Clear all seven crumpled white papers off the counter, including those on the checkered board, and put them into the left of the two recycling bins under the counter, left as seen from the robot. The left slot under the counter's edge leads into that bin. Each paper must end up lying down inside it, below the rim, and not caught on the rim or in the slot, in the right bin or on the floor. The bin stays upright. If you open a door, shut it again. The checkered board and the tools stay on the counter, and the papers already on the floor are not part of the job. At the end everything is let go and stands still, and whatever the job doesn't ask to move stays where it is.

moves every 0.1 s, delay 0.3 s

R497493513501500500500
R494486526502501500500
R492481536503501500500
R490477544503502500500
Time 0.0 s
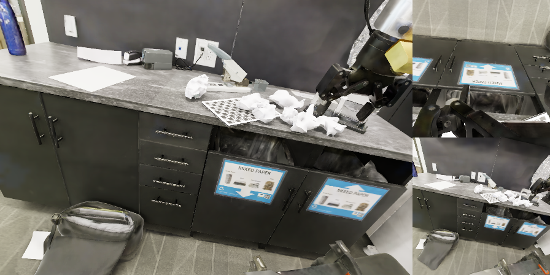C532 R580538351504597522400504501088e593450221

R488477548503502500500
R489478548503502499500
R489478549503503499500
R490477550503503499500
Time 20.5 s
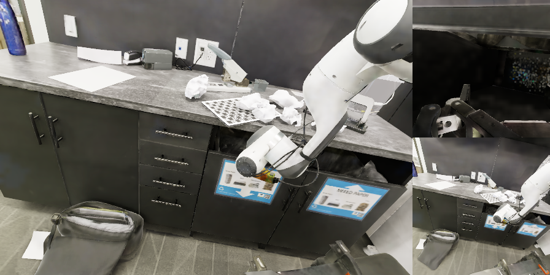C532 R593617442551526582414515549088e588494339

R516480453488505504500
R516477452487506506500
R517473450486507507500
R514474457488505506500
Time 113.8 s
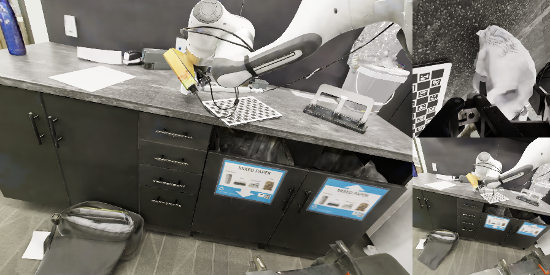C532 R501561453500569572433446551053e584481332

R532487459505503488490
R534487455506503488490e497456459
R528487462506502490490e496463464
R529487461506502489490
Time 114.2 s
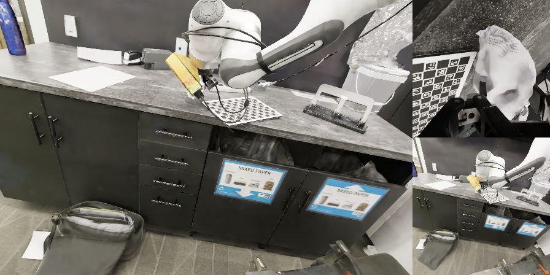C532 R508559443507567574430451552053e586471326

R532486460506502488490
R535487457505503488490
R529488464505502490490
R530488463504502489490
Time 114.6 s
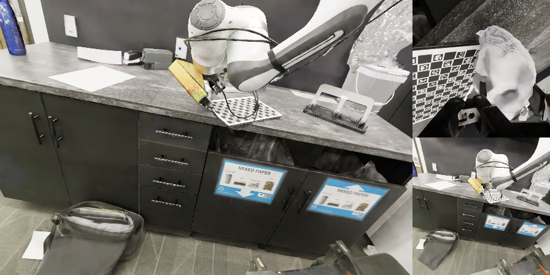C532 R514559433515565575427456553053e586462318

R531490461504502489490
R533491456504503488490
R527491463503503490490
R527492462503503489490
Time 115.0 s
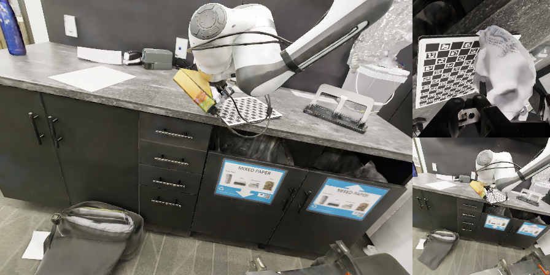C532 R522558423523561576424462553053e585456310

R528494462503502488490
R530498458503502487490
R524497465503502490490
R524502467502501489490
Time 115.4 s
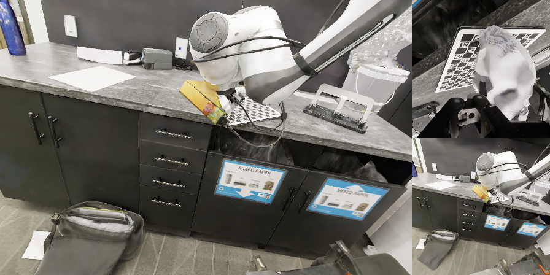C532 R530559413531557576423469555053e583451303

R525506469502501488490
R527512468501501487490
R520509475501500490490
R517514480501499490490
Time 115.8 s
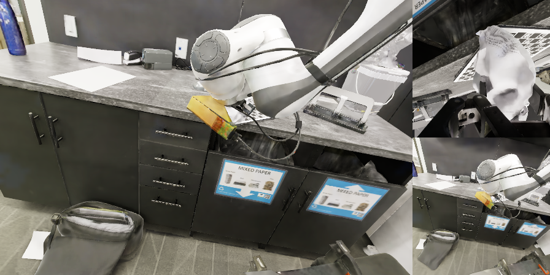C532 R538561404539553575421477557053e582448298

R517519486501498489490
R518527488501497488490
R511525493501497491490
R510531499500496492490
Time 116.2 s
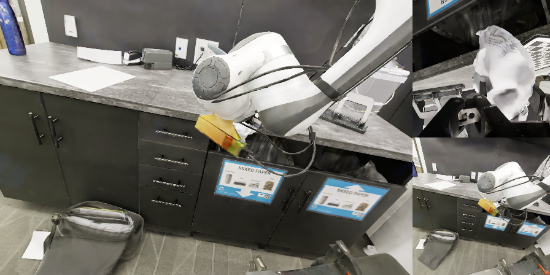C532 R547567396546550573421487559053e581448297

R509535504500496492490
R510540506500495491490
R505534506500496493490
R504537509499495493490
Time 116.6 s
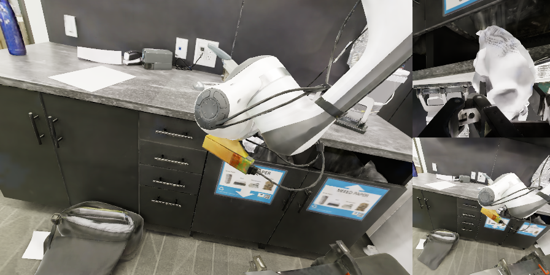C532 R553575393551546573420495559053e582451303

R503537514500495492490
R505540518500494491490
R501534517500495493490
R502535522501495493490
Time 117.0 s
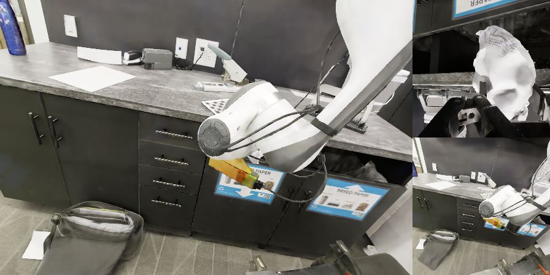C532 R559586392553543573418503558053e582457312

R502534528502495492490
R505536533502494491490
R501530528501495492490
R502526533502495492490
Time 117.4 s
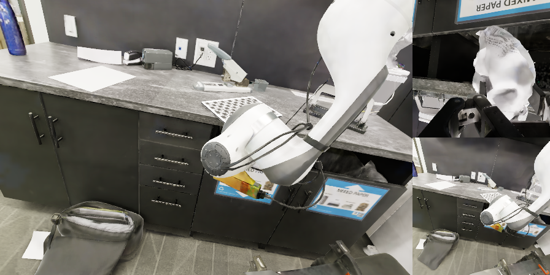C532 R563595395555539574417510556053e582466321

R502521540503494491490
R503520547504493490490e501539524
R501516539504494492490e503534520
R501514541504495493490
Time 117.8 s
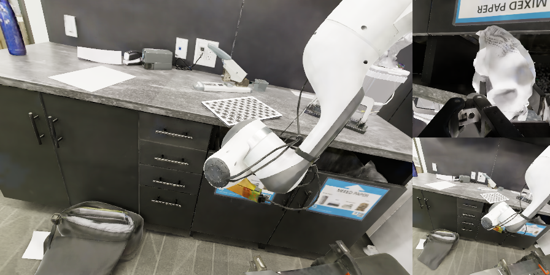C532 R568604402555534576417514554053e582475328

R502512544505495493490
R504509551506495493490
R502507542505495494490
R501507543505495494490
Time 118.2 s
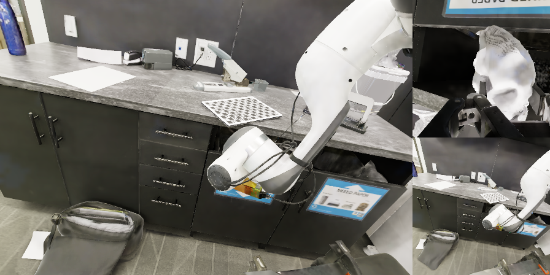C532 R571607413555527579416517552053e582482333

R500507545505495494490
R500506549506495494490
R498506541505495495490
R496508537504495496490
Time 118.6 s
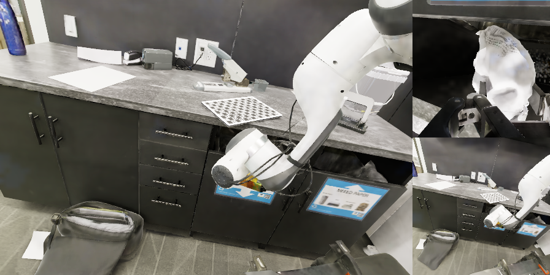C532 R575609424554520581416517552053e583489336

R494509534503495496490
R494508532503495497490e503525508
R493508530502495497490e504523507
R493508525501495497490
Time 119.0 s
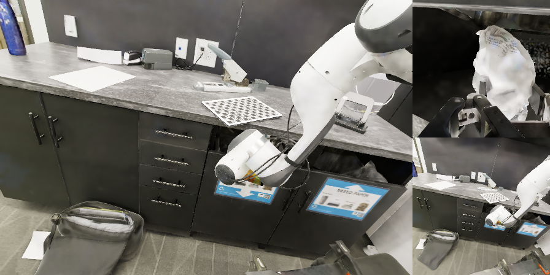C532 R578609435554514583416517552053e584494338

R495508521501496498490
R495508519500496498490
R495507518500496498490
R494507517500496498490
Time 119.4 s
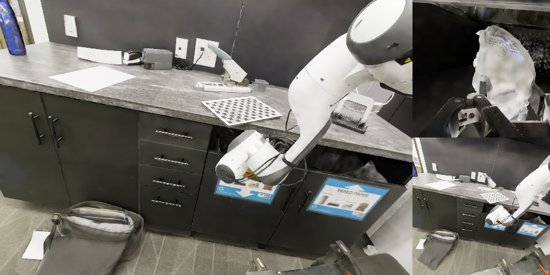C532 R579610441553510584416516551052e584499340

R494507517500496498490
R494508517500496498490
R493507514499496499536
R492507511499496499536
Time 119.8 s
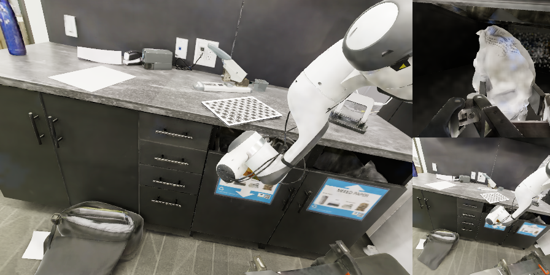C532 R580610444553508584416515551052e585501341

R491506509498496498536
R491505508498496498527
R491505508498496498518
R491505507498496498508
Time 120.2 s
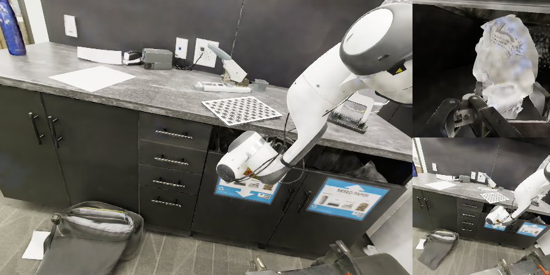C532 R581611446553507584416514552065e585503341

R493504506499496499500
R496503504
R499502502
hold
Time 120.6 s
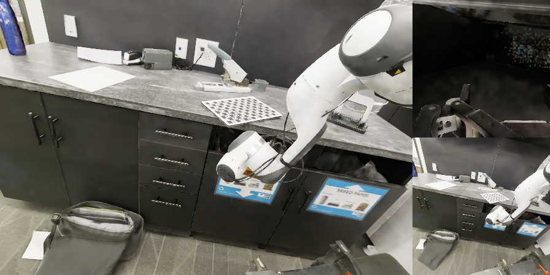C532 R579612447551508586415516550088e585504341

hold
hold
hold
hold
